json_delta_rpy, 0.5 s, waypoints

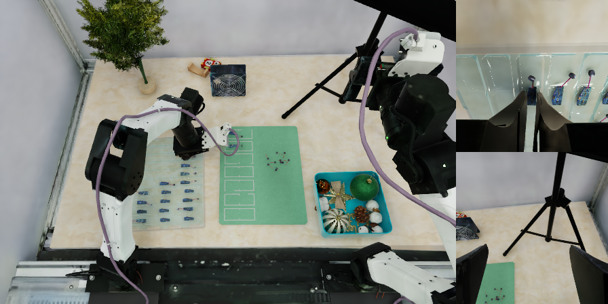R 315 -265 424, 99 -7 -11, -8 -100 -4, 86. L 359 165 17, 0 -20 -98, -100 -5 1, 12. Camera -155 16 959, 49 2 -87, 0 -100 -2

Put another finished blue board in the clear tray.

{"right": {"position": {"x": 0.0, "y": -0.1, "z": 0.3}, "rotation": {"roll": 0.1, "pitch": -0.1, "yaw": 0.0}}, "left": {"position": {"x": 16.0, "y": -42.8, "z": 47.9}, "rotation": {"roll": 0.1, "pitch": 0.3, "yaw": -0.5}}}
